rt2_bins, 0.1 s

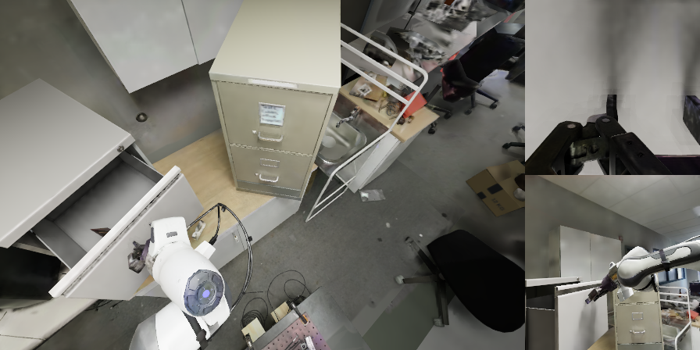R 600 166 567, 74 31 -60, -39 92 -1, 55. Camera 284 -8 1178, 42 -28 -86, -55 -83 0

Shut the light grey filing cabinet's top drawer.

0 139 133 128 129 125 128 96
